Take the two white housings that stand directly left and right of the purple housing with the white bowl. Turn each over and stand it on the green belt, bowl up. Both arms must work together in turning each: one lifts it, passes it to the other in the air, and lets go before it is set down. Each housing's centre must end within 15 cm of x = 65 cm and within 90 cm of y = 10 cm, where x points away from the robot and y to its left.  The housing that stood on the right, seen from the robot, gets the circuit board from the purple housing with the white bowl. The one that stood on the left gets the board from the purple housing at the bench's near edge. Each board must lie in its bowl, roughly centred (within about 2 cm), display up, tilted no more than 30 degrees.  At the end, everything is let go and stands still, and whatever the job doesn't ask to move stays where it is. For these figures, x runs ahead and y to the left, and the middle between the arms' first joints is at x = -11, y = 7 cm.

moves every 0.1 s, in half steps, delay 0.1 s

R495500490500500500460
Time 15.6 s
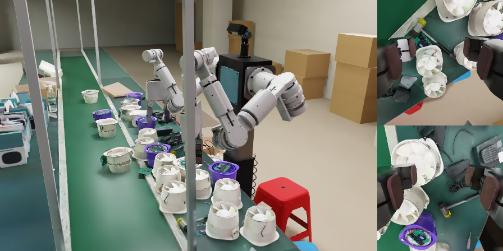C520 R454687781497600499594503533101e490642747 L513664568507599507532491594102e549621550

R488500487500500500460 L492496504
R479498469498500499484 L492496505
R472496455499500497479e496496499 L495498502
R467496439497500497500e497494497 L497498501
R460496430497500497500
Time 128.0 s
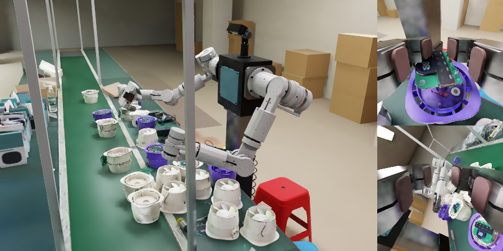C520 R430636712534500406452586483047e471648798 L556685652562530572575504434031e565666580

hold
hold
hold
hold
hold
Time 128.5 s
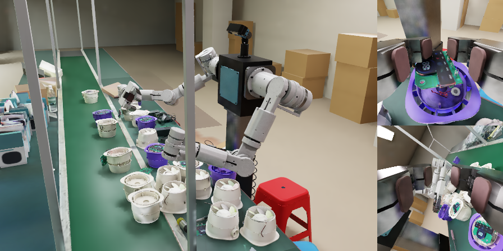C520 R430636712534500406452586483045e471648798 L556685652562530572575504434031e565666580

hold
hold
hold
hold
hold
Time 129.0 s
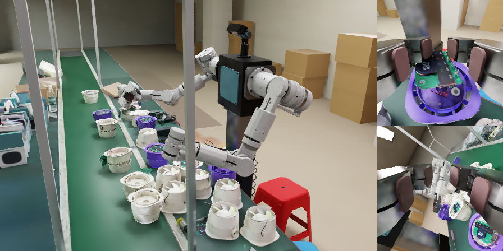C520 R430636712534500406452586483048e471648798 L556685652562530572575504434031e565666580

hold
hold
hold
hold
hold
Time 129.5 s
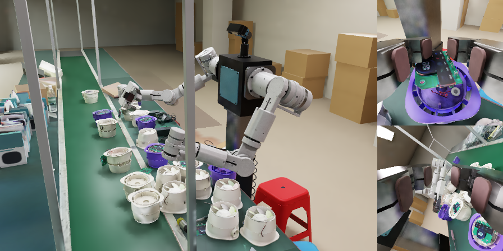C520 R430636712534500406452586483048e471648798 L556685652562530572575504434031e565666580

hold
hold
R500500500500500500505
hold
hold
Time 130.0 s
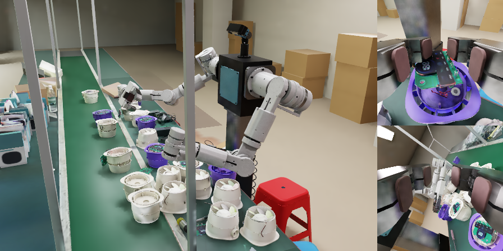C520 R430636712534500406452586483046e471648798 L556685652562530572575504434031e565666580

hold
hold
hold
hold
hold
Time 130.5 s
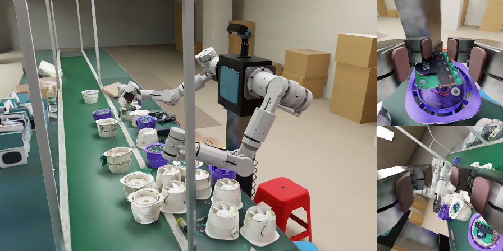C520 R430636712534500406452586483045e471648798 L556685652562530572575504434031e565666580

hold
hold
hold
hold
hold
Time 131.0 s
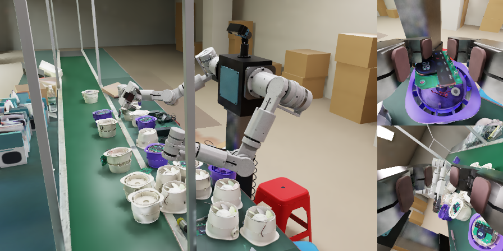C520 R430636712534500406452586483046e471648798 L556685652562530572575504434031e565666580

hold
hold
hold
hold
hold
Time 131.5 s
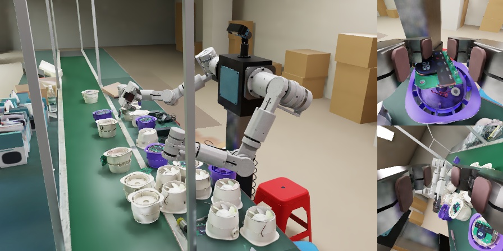C520 R430636712534500406452586483048e471648798 L556685652562530572575504434031e565666580

hold
hold
hold
hold
L492500504500496500500
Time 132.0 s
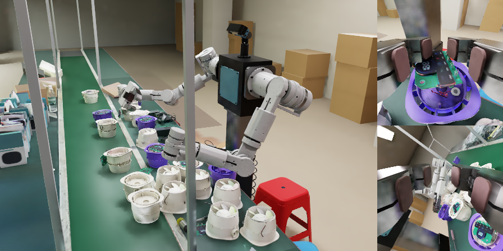C520 R430636712534500406452586483045e471648798 L556685652562530572575504434031e565666580

L483498506500492500500
L470496512500486500500
L458496516502480501500
L443494522502474501500
L431492526500468500500
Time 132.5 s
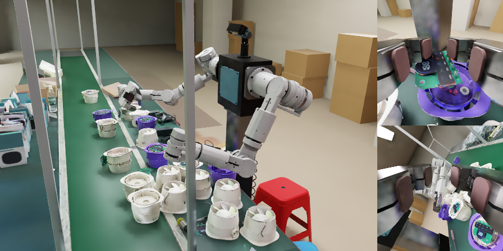C520 R430636712534500406452586483044e471648798 L546683656551530581584505446031e568667580

L416492525499462502500
L404494524501458503500
L400496516502456501500
L401496508502456501500
L394498493502456501500
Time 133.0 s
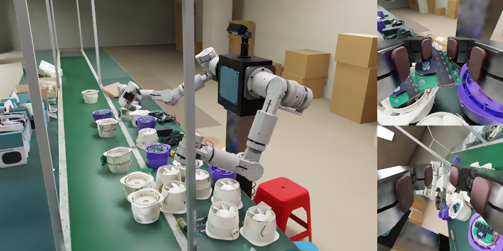C520 R430636712534500406452586483047e471648798 L520682662515530594598506482031e576672581

L395502478502458501500
L398504464500458500500
L400504454500458500500
L404504443502460501500
L411502435502462501500
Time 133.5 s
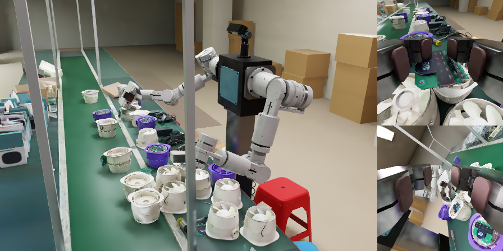C520 R430636712534500406452586483049e471648798 L492683651477530593597507522031e584676584

L416502426500462500500
L420504422500464500500e514510526
R500500500500500500505 L425504415501464503500e510510525
L431502410501464503500
L440506403500466500500
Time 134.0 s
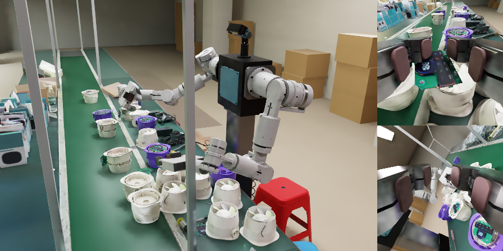C520 R430636712534500406452586483047e471648798 L472684632449529581586507551031e588679588

L445506401502466501500
L452508399502468501500
L455510396502468501500
L461508398500470500500e492502521
L466510402500472500500e488500521
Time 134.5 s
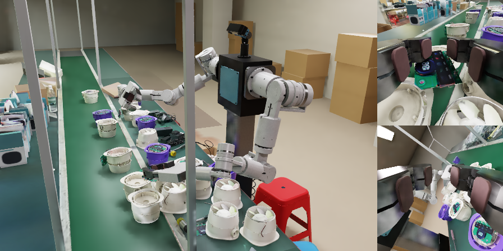C520 R430636712534500406452586483044e471648798 L458686605427529562566508575031e591680591

R500500500500500500505 L469506416502476501500
L474510431502480501500
L481510448500486500500
L487510461500490500500
L491508478e487498512
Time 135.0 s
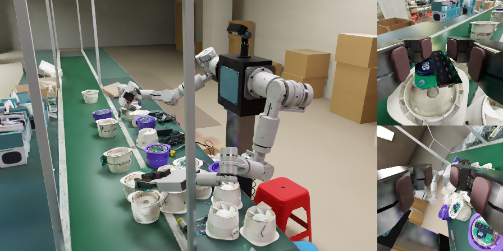C520 R430636712534500406452586483046e471648798 L451688586416528547551507586031e590680595

L496508492e484498513
hold
hold
hold
hold
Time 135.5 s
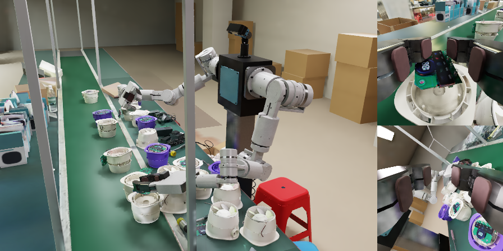C520 R430636712534500406452586483048e471648798 L450689584415528546549508587031e588680596

hold
hold
hold
hold
hold
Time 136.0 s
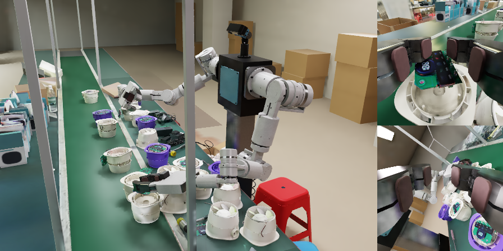C520 R430636712534500406452586483047e471648798 L450689584415528546549508587031e588680596

hold
hold
hold
hold
hold
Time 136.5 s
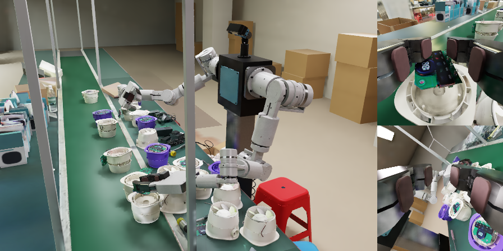C520 R430636712534500406452586483045e471648798 L450689584415528546549508587031e588680596

hold
hold
hold
hold
hold
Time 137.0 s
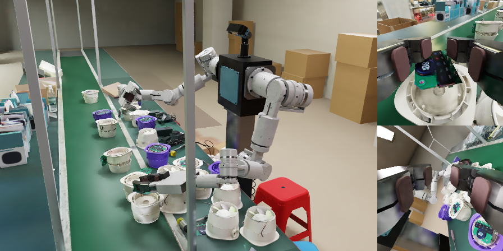C520 R430636712534500406452586483047e471648798 L450689584415528546549508587031e588680596

L503504499
L505510498
L508520495
L513530494
L510530495
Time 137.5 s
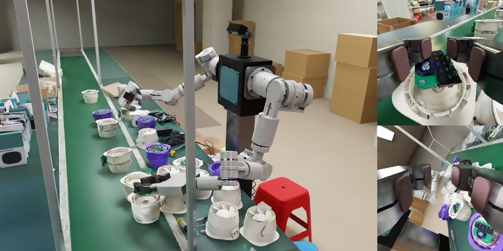C520 R430636712534500406452586483049e471648798 L451691584416527546550508586031e589680597

L505528498e500502513
L503518499e493500512
L501508498
hold
hold
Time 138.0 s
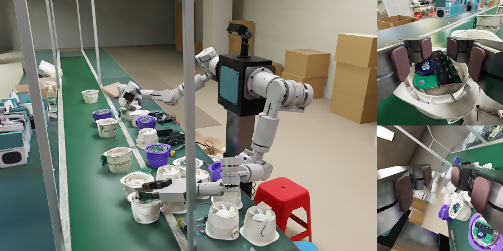C520 R430636712534500406452586483047e471648798 L452697582415528545549508587031e590681598

hold
hold
hold
hold
L500502500
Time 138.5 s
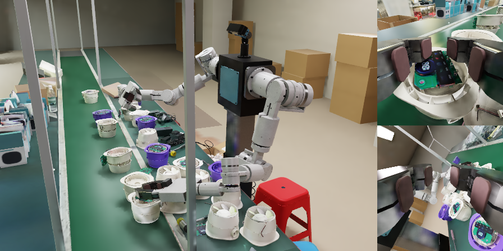C520 R430636712534500406452586483045e471648798 L452697582415528545549508587031e590681598

L500504500
L500504500
L500504500
L500504500
L500504500
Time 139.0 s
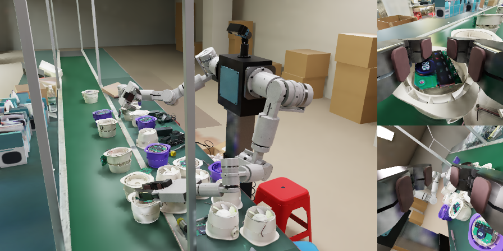C520 R430636712534500406452586483049e471648798 L453698582416528546549508587031e590681598

L500506500
L500506500
L500506500
Le495500509
L500504500e494500511
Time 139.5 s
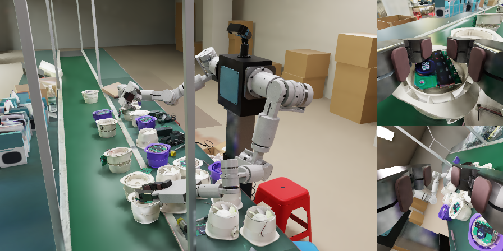C520 R430636712534500406452586483049e471648798 L452699582416528546549508587031e590681598

L498504499
hold
L500502500
L502504501
L500506500
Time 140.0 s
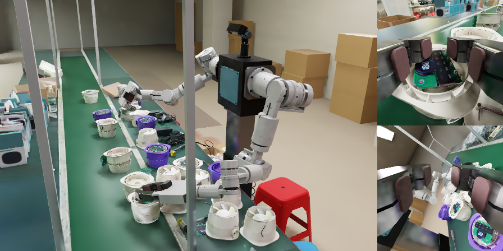C520 R430636712534500406452586483047e471648798 L452699582415528546549508587031e589680599

L500506500
L500504500
L500500500
hold
hold
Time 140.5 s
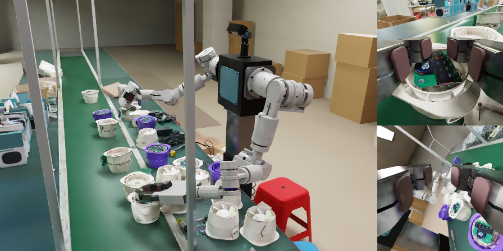C520 R430636712534500406452586483045e471648798 L452700583416527546550508586031e589680599

hold
L500502500500500500511
L500500500500500500511
hold
hold
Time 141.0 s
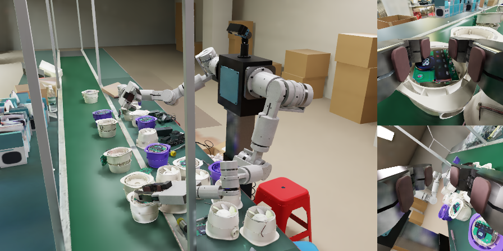C520 R430636712534500406452586483045e471648798 L452700582416527546550508587041e589680599

hold
hold
hold
R500500500500500500505
hold
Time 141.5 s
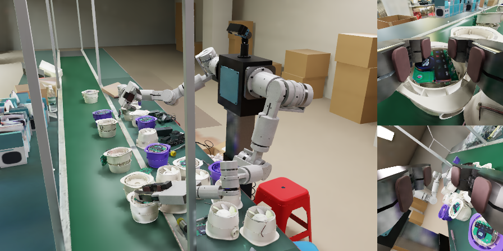C520 R430636712534500406452586483049e471648798 L452700582416527546550508587041e589680599

hold
hold
hold
hold
hold
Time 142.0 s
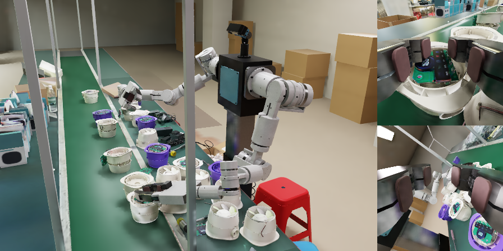C520 R430636712534500406452586483047e471648798 L452700582416527546550508587041e589680599

hold
hold
hold
hold
hold
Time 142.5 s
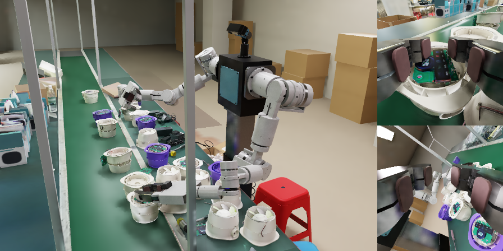C520 R430636712534500406452586483043e471648798 L452700582416527546550508587041e589680599

R500500500500500500505
hold
hold
hold
R500500500500500500505
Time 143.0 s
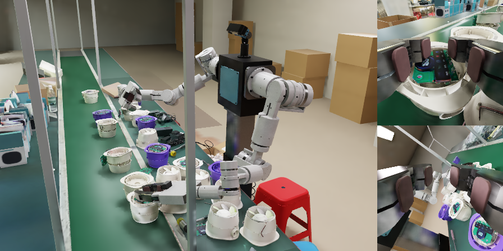C520 R430636712534500406452586483048e471648798 L452700582416527546550508587041e589680599

hold
hold
hold
hold
hold
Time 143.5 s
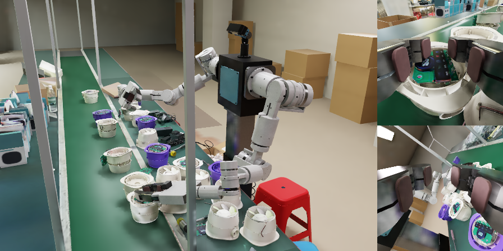C520 R430636712534500406452586483049e471648798 L452700582416527546550508587041e589680599

hold
hold
hold
hold
hold
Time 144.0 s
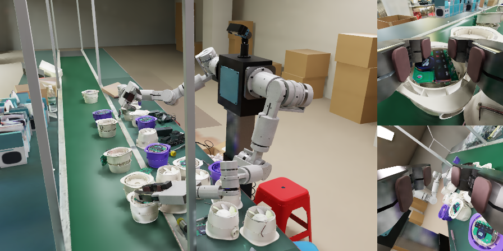C520 R430636712534500406452586483047e471648798 L452700582416527546550508587041e589680599

hold
hold
hold
hold
hold
